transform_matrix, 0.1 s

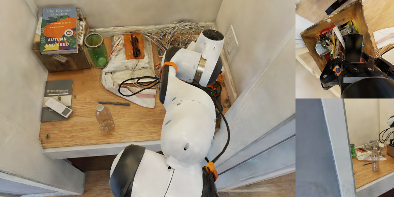R 684 -284 85, -12 7 -99, 50 87 0, 82. Camera 235 -110 943, 46 1 -89, 1 -100 0
matrix: -0.857 0.501 -0.124 0.684 0.496 0.866 0.069 -0.284 0.142 -0.003 -0.990 0.085; gripper: 0.082

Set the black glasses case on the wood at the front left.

matrix: -0.857 0.502 -0.112 0.684 0.498 0.865 0.066 -0.284 0.130 0.001 -0.992 0.084
